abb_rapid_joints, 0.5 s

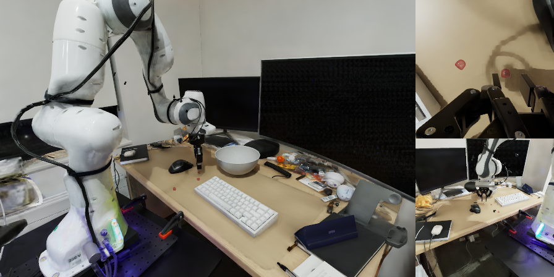R joints 9 17 -7 -140 3 157 44, 484 11 46, 0 0 -100, 71 70 0, 30. Camera -217 -560 503, 76 56 -34, 58 -81 -4
MoveAbsJ [9.1,17.3,-7.0,-139.8,2.6,157.0,44.0], vmax, fine, tool0;
g_MoveTo 30.5;

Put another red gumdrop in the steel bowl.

MoveAbsJ [8.4,22.5,-6.0,-138.6,4.0,160.8,42.8], vmax, fine, tool0;
g_MoveTo 31.0;
